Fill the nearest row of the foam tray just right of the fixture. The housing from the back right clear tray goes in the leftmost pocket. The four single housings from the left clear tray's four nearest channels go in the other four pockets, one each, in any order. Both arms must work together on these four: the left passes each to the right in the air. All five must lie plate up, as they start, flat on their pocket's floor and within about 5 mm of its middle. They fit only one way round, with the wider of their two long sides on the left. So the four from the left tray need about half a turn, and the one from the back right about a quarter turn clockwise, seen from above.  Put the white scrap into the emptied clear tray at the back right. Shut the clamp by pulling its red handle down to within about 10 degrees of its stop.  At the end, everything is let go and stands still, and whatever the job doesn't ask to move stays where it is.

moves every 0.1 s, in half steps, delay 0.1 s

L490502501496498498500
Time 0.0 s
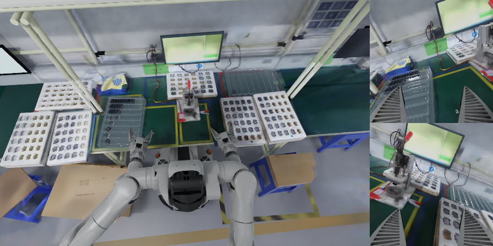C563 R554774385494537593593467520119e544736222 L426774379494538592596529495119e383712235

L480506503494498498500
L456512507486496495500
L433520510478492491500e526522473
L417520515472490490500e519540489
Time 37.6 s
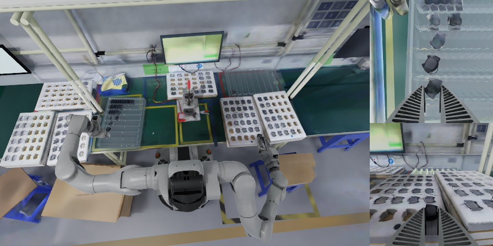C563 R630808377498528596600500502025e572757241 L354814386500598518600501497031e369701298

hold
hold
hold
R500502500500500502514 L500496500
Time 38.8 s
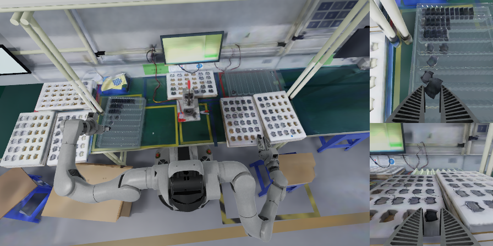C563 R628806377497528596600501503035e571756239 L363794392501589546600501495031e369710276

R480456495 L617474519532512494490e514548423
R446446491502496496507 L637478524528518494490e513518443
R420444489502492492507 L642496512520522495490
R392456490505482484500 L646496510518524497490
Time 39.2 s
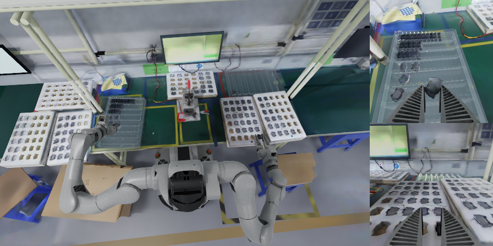C563 R615795377493526596600496508040e567751234 L391789397512578561598499481031e372717264

R374468491509474476500 L643490514520524499490e505502478
R362474494512468473500 L632488511524530505490e503490480
R360476496514466471500 L624498501523536511490
R360478496514464471500 L621500491521542515490
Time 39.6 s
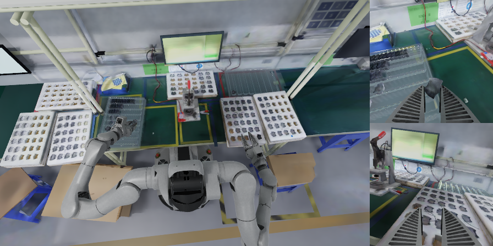C563 R590790377478521595594478527040e562748230 L415787399522569569593507463031e372717262

R358478498514464471500 L615498488523544521490
R358478498514464471500 L613500486523546523490
R358476498514464471500 L615502484523548521490
R358476498514464471500 L613502486523548523490
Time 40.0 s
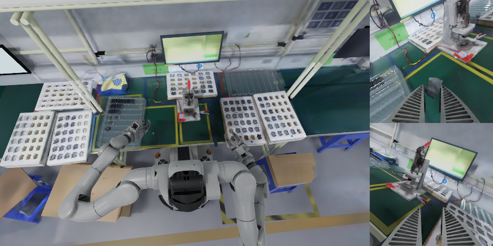C563 R557786376456520587575454548040e561748230 L440786398535561571571533437031e371713265

R358476500514464471500 L615500486523548523490
R358474502516464469500 L615498486523548523490
R358472502516464469500 L613500484525548523490
R358472502516464471500 L613498486525548523490
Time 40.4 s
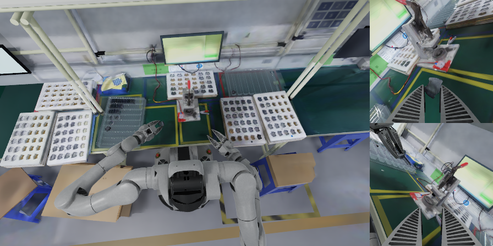C563 R530783375441523577552437558040e561750232 L460786395547556568544552427031e369708276

R362476504514466471500 L611500488525548525490
R379482509511472475500 L599496494523544523490e507472597
R395486516511476481500 L588496495521540521490e506502576
R422496528509484486500 L557468519523528515490
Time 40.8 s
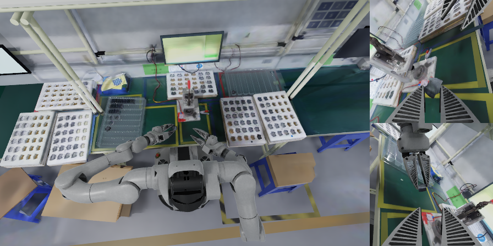C563 R504780376430528565527426561040e562756238 L480791389558557558514563424031e370705291

R444504535504492492500 L540458530521520511490e499532524
R460510536 L518458533516510507490e498536500
R470512534 L507470524510502501490
R483510525 L502492508
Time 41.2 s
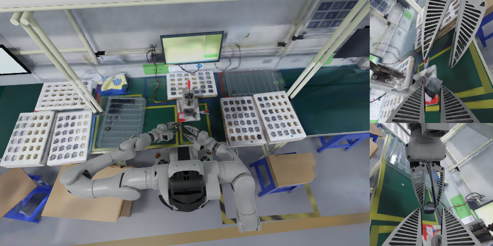C563 R494781382428529563522424561040e562762245 L486786392560555558504570429031e370710294

R491508518 Le501534480
R495506510 Le501532482
R500504504
R502504502 L496502502
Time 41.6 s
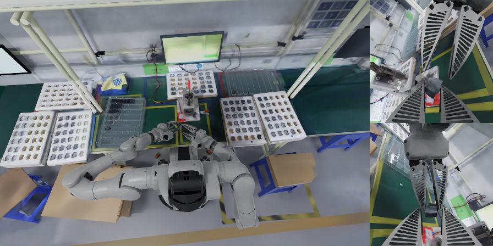C563 R492782384428529563522424561040e561764248 L486785393560554558504571430031e370713292

R502504502
hold
hold
hold
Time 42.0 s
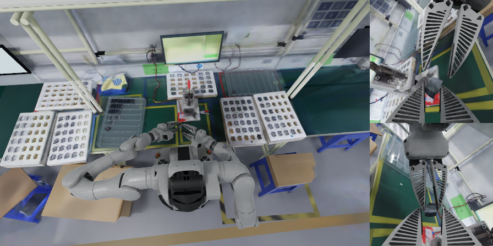C563 R492782384428529563522424561040e560764248 L486786393560555558504571430031e370714292

hold
hold
hold
R498500502
R496500504500498498500
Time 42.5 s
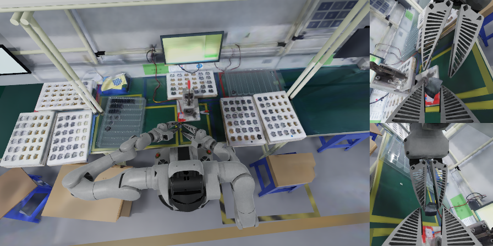C563 R492782384428530563522424561040e560765248 L486785393560555558504571430031e370714292

R489504509498498496500
R485504515498496496500
R485502517
R485504515500498498500
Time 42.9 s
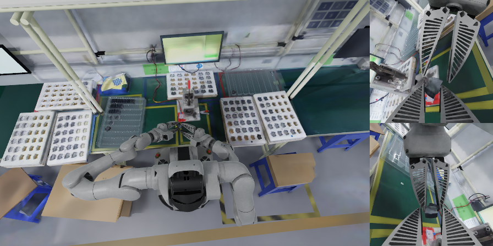C563 R490783387428532561519424562040e560766251 L486785393560555558504571430031e370714292

R489504509498500498479
R494500508500500498479
R498498504500500500491
R500496502500500500495
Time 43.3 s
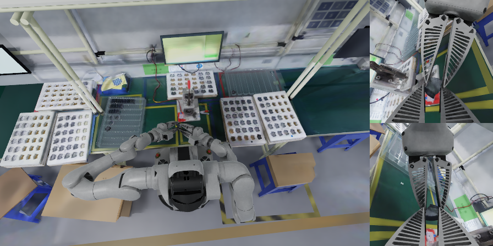C563 R488784388428533561518424563025e559768254 L486785393560554559504571430031e370714292

R500496502500500500495
R500498502500500500495
R500498502502500500505
hold
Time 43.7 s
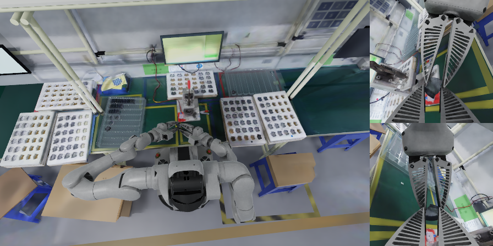C563 R488784388428533561518424563025e559768254 L486785393560554559504571430031e370714292

hold
hold
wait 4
L502500498498500500514
L502500498498500500512
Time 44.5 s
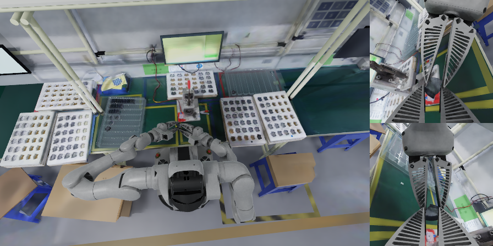C563 R488784388428533561518424562025e559768254 L486786393560555558504571430037e370714292

L502500498500500500509
hold
hold
hold
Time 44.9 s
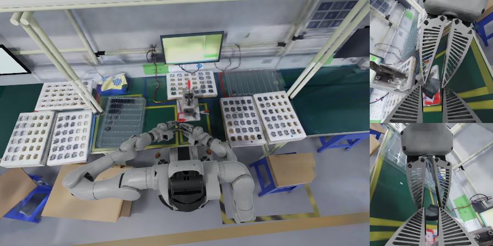C563 R488784388428533561518424562025e559768254 L486786393560555558504571429041e370714291

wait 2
L494494496
L490490491
R504498496 L477498477494496496500e501524440
R508496492 L464496472490492493500e505546408
R527494484498502504500 L437506476483478485500
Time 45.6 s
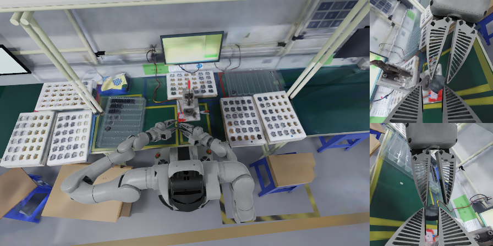C563 R490783388428533561518424562025e561767252 L478781392558554561509570429041e370717280

R541490476496504506500 L421506487479466481500
R570498474493510512500 L406514495473458476500
R594502473489516517500 L398516504471454474500
R616518475485522521500 L393516512473450474500
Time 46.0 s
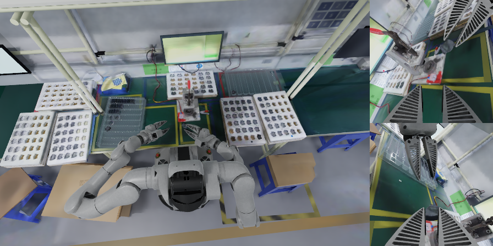C563 R503782384430530565528427563025e563763246 L461782392550556566537555425041e374724264

R627522479482528527500 L393512514473450474500
R633526480480528529500 L393510514473450474500
R635526482482528529500 L393506518475450475500
R637524484482530527500 L393504520477450475500
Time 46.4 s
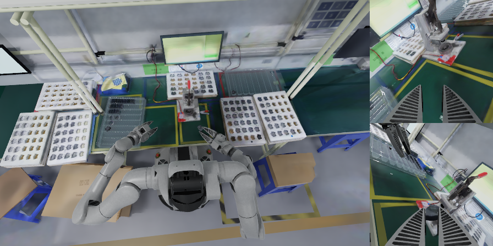C563 R530785381439525575553442562025e564756238 L440786394536562569570531436041e379732257

R637524484482530529500 L391502522477450475500e515544517
R637526484482530529500 L388502526477452477500e508542541
R637526484482528527500 L386502530477452479500
R637526484480528529500 L385496548479454485500
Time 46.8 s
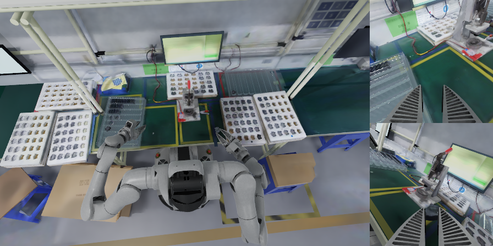C563 R559788379451522584575462554025e566753235 L417789398523570567592508461041e380738263

R635526484480528529500 L384490566481458489500
R635526484482528527500 L361492584478460499500e434400612
R635526486482528527500 L344494599476460503500e440388633
R629528487484526527500 L335490591478464507500e455380622
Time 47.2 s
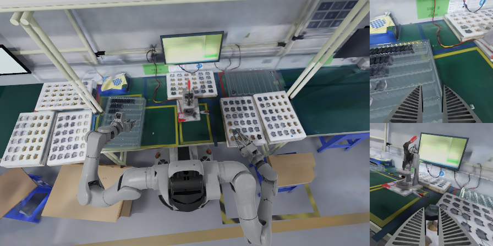C563 R588792377465525590591485540025e569752235 L398793409512580558599497484041e374731280

R621526489485524525500 L342476573485472509500
R603530494489518517500 L378496527484486505500
R582536499493510512500 L390500502484494503500e492398538
R562534504498504508500 L399514482482496503500e496408530
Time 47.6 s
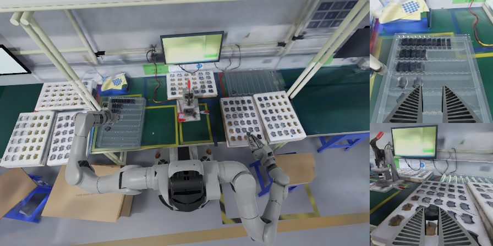C563 R610799375473528592596500528025e575754239 L374796414504589546600498495041e369713296

R546530507 L401512476484496505500
R530516506 L425508476486498503500
R518506505 L445508475486498503500
R508500504 L461508476488498501500
